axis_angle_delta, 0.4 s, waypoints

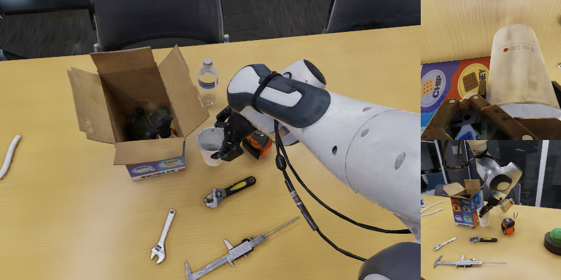R 625 197 127, -4 60 -80, -100 -2 4, 75. Camera 259 229 866, 46 -3 -89, -7 -100 0

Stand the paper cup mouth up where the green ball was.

position: 1.5 0.5 -3.9; rotation: 0.59 -0.80 -0.12 2.5; gripper: 7.6
